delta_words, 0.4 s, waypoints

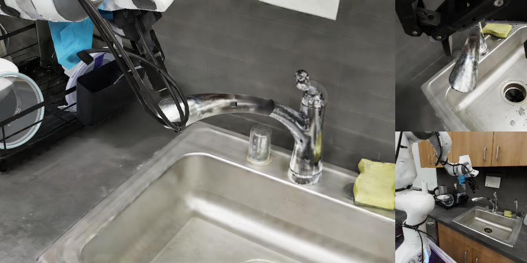R -57 420 787, 23 91 35, 30 28 -91, 88. Camera 698, 0 55 83, 100 0 0

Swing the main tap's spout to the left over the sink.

done
